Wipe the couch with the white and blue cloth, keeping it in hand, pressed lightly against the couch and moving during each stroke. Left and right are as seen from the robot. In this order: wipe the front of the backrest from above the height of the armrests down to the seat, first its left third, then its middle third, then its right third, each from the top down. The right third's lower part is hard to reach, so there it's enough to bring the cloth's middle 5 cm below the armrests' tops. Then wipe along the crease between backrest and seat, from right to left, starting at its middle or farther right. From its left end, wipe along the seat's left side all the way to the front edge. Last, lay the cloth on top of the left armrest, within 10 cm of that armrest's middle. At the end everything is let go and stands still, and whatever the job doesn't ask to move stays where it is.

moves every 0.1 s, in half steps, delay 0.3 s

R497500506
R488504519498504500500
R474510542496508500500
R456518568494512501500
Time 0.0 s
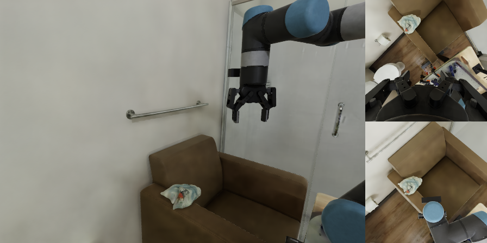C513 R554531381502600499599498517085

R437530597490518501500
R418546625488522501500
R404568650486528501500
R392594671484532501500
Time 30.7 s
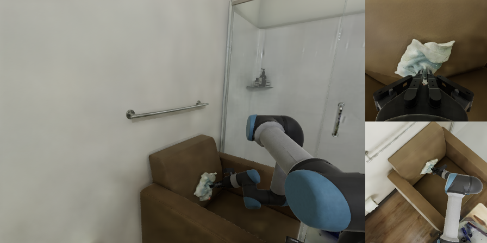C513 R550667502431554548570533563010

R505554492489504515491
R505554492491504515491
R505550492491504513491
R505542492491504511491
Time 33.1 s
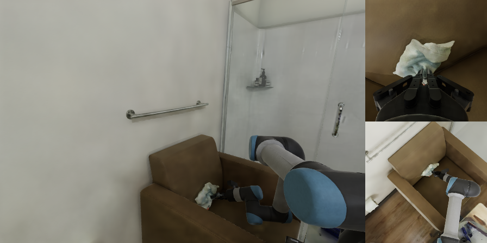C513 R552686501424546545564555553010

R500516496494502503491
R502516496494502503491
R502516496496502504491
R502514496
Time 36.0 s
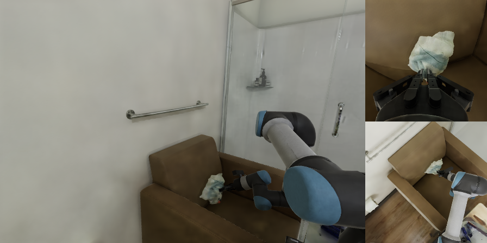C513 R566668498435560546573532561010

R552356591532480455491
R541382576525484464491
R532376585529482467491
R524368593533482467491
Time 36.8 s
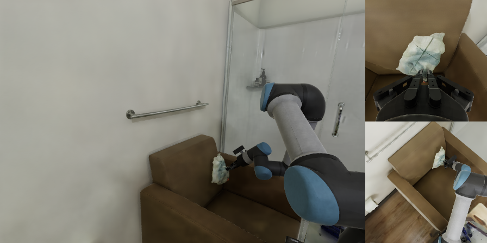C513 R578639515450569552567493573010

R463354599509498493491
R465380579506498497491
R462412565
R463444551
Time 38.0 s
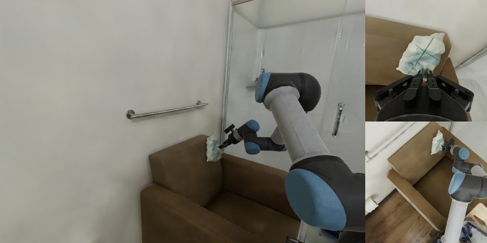C513 R569612538453567557563480575010

R487534513
R489540511
R489542511
R489544511
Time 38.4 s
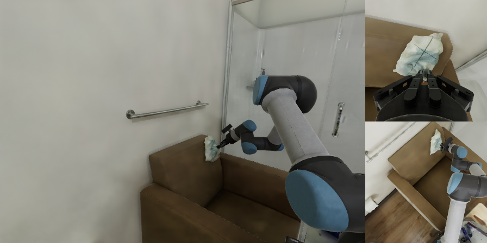C513 R566613541453567557563480575010

R489544511502500502491
R489542511
R493542505500502504491
R500542500497504506491
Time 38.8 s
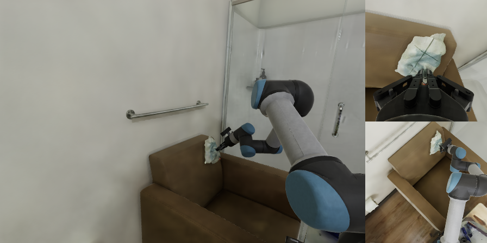C513 R565619542453567557563481575010

R505542494495504508491
R507544493493506509491
R511546491493506509491
R511546491491506511491
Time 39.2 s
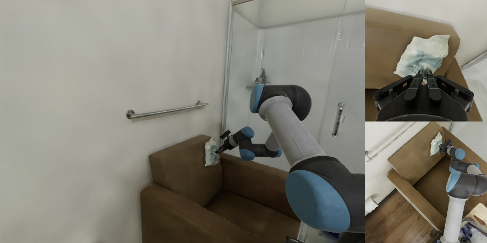C513 R564624542452567557564482575010

R513546491491506511491
R513548489491506511491
R513548489491506511491
R511548489491506511491
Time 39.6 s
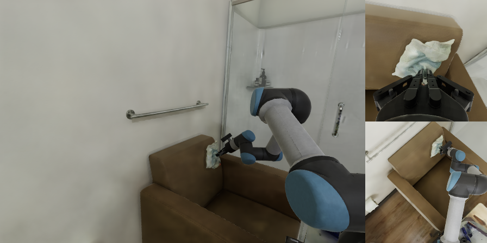C513 R566629541451566556567487573010

R511548489493506513491
R511548489493506513491
R513548487493506513491
R513548487493506513491
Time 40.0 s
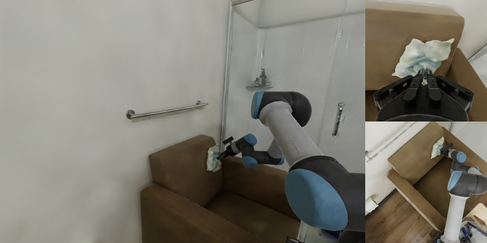C513 R567634540449566555569493572010

R513550487493506513491
R513550487493506513491
R509540491495504512491
R509540491495504512491
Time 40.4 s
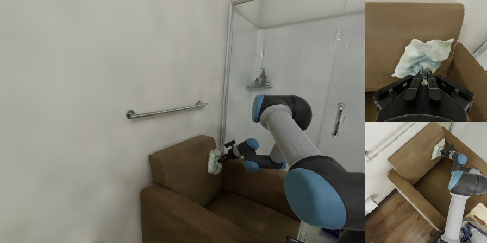C513 R569640538447565555571499570010

R509540493493504511491
R509542491493504513491
R511544491493504513491
R511546491493506513491
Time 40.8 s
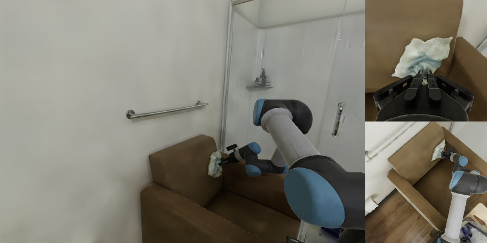C513 R571645537445564554572504569010

R511548491493506513491
R511548491493506513491
R511548491493506513491
R509538493495504512491
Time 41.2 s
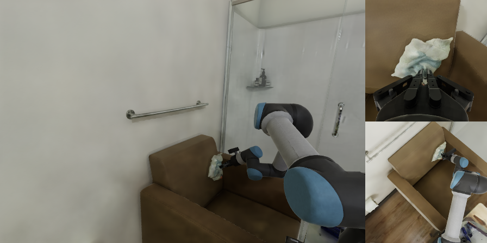C513 R572650536443562553573510567010

R507538493495504512491
R507538493495504512491
R505540492493504513491
R507544493493504513491
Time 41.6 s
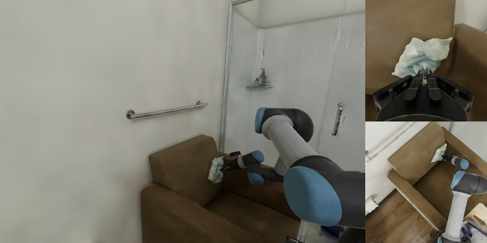C513 R573655535441561553574516565010

R507546493493504513491
R507546493493504513491
R507546493493504513491
R507546493493504513491
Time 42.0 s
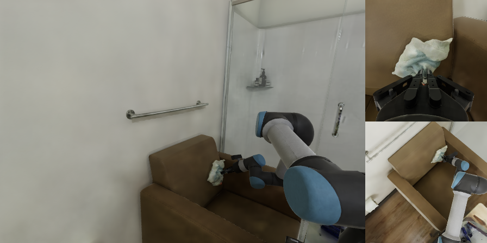C513 R574660533438559552574522563010

R505536494495504512491
R503538494495504512491
R503538494495504512491
R501542494493504513491
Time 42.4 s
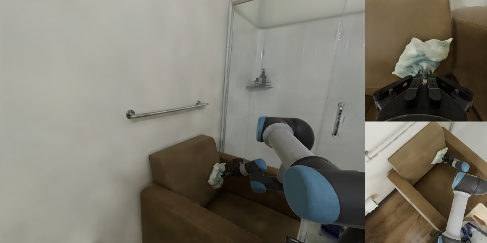C513 R575666532436557551574528561010

R501544492493504513491
R501546492493504513491
R499546492491504515491
R499546492491504515491
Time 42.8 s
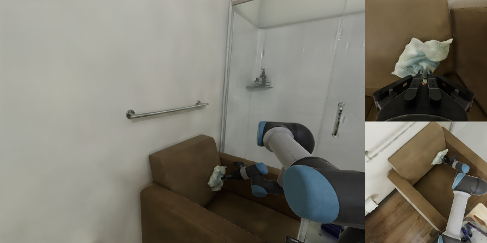C513 R575671531434555551573534559010

R499544492493502513491
R497544490491504515491
R493544485488504517491
R491544483488504519491
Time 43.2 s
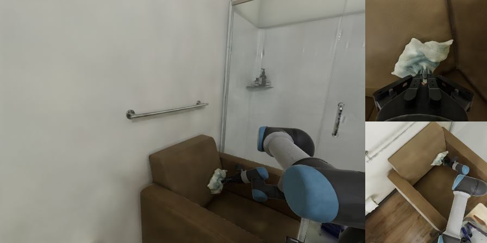C513 R575676530431553550572540556010

R489544483486504521491
R490544481486504521491
R489536485488504517491
R486530481488504517491
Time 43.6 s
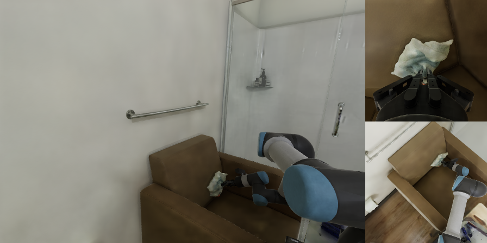C513 R575682528429550549570547553010

R480522476488504519491
R477518470488504519491
R473514467488504521491
R471512465488502521491
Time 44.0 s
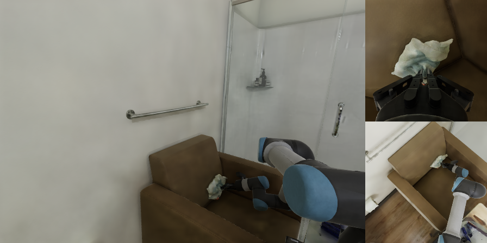C513 R573686526426547548567555549010

R469510465490502517491
R467506465493502513491
R465504463497500510491
R463502463497500508491
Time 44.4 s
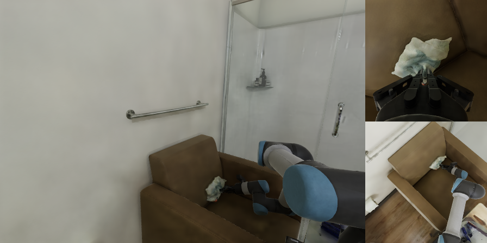C513 R571688522423543547563564545010

R463502461497500508491
R461502460497500508491
R462502458497500506491
R462504458499500506491
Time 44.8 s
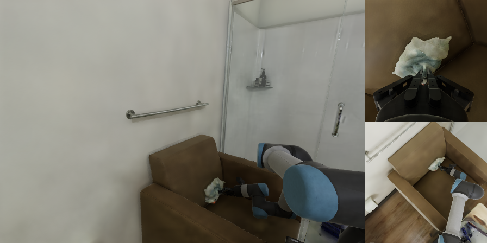C513 R567689518421541546560567543010

R471502467
R471502467
R469500467
R467500465
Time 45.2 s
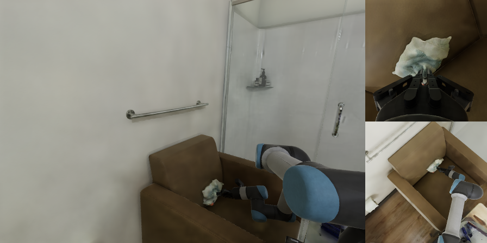C513 R563689514420539546558569542010

R465500463
R463500461
R463500461
R463498461
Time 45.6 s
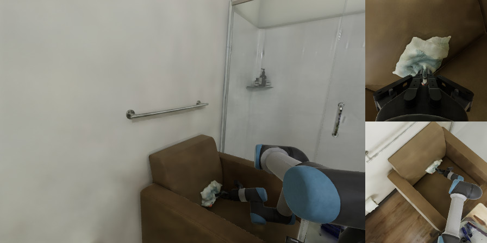C513 R560689510420538546558570542010

R463498463
R470496471
R470496471
R470494471
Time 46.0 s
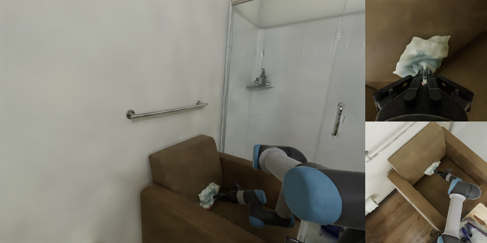C513 R556690505420538546557570542010

R469494469
R467494467
R467494467
R465494467
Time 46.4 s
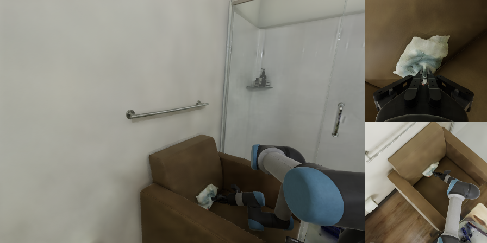C513 R553690501420538546557570542010

R465492467
R465492465
R472494473
R472494473
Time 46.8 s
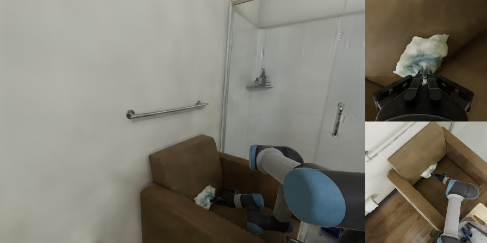C513 R550690496420538546557570542010

R470494473
R468494471
R467494467
R465494465
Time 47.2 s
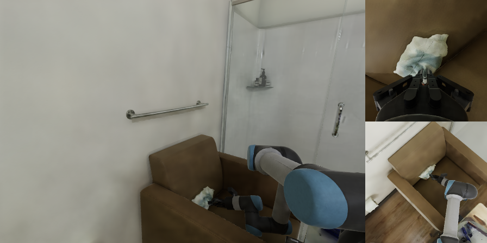C513 R546690492420538546557570542010

R465496465
R467496465
R467496467
R471498469
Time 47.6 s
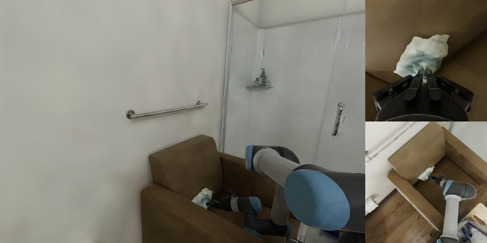C513 R543690488420538546557570542010

R472498471502498500491
R474498476504498498491
R476496476506496499491
R478496478506496497491
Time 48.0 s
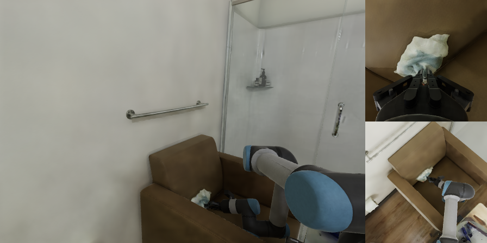C513 R539690484420538546557570542010

R480496480506496497491
R482496482506498497491
R483496484506498499491
R485496487506498499491
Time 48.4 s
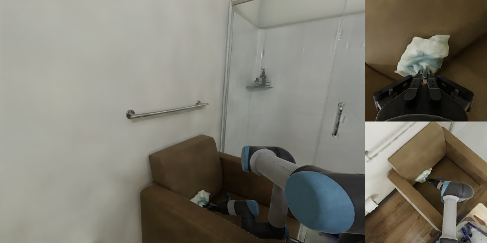C513 R537689482420537546557569544010

R487496489506498499491
R487498489506498499491
R489498489
R489498489
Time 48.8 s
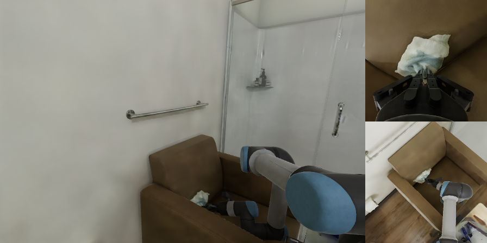C513 R535689480419537546558568546010

R489498489504498498491
R491498491
R491498491
R491498491504498498491
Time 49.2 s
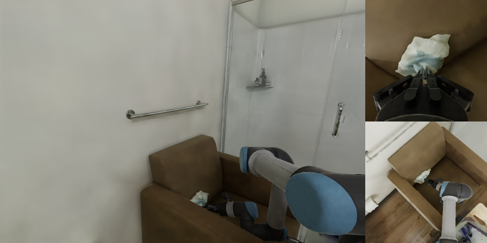C513 R534689479419537546558566548010

R491498493
R491498493
R491498493
R491500491504498498491
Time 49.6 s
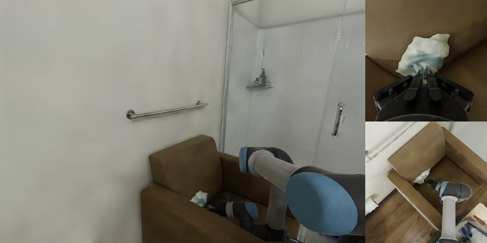C513 R533688478419536546558566549010

R491500491
R491500491
R493500493
R494498495
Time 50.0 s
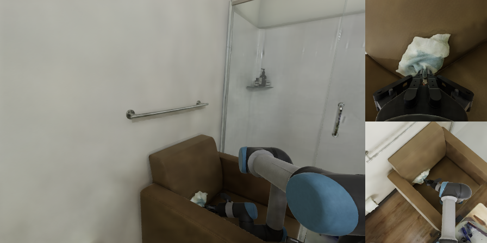C513 R532688477419536546558565550010

R494498495
R496500498
R496500498
hold
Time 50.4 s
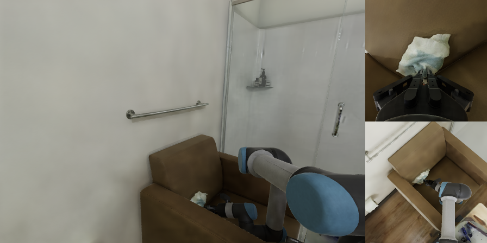C513 R532688476419536546558564550010

hold
hold
hold
hold
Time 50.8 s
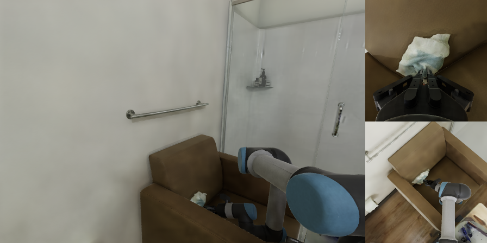C513 R531688476419536546558564551010

hold
R495492493513496491491
R489486489524490484491
R487478489534486475491
R489472493541484468491
R492468497541480464491
R494468501542480462491
R502460500530478457491
